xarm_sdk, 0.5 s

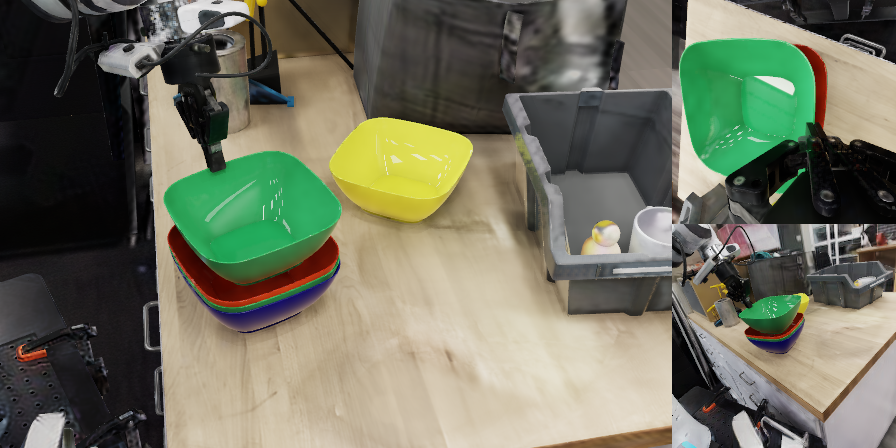R 420 30 177, 1 -36 -93, -1 93 -36, 2. Camera 36 -918 856, 41 68 -61, 86 -52 0
arm.set_servo_cartesian([419.9, 30.1, 177.4, -158.6, 0.5, -179.2])
arm.set_gripper_position(23)

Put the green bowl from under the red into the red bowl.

arm.set_servo_cartesian([419.1, 33.0, 118.4, -158.6, 0.1, -179.1])
arm.set_gripper_position(309)
